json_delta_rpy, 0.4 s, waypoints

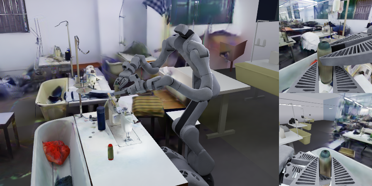R 552 44 423, 66 67 -34, 71 -70 0, 33. L 555 46 381, 67 -66 -35, -70 -72 0, 39. Camera 970 1690 992, -32 -88 -34, -94 34 0

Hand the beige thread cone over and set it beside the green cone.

{"right": {"position": {"x": 0.0, "y": 0.3, "z": -0.1}, "grip": 0.55}, "left": {"position": {"x": -1.3, "y": -2.1, "z": 1.5}, "rotation": {"roll": -0.1, "pitch": 0.0, "yaw": -0.2}, "grip": 0.24}}
